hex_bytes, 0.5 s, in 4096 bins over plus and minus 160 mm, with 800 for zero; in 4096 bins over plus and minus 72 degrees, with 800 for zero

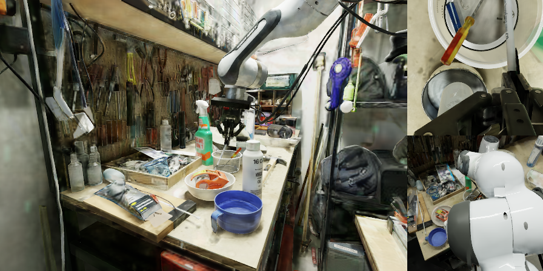R 96 183 809, -13 99 -3, -91 -11 39, 9. Camera 276, 0 19 98, 100 1 0

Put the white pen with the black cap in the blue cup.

8577303C681380674FFFC
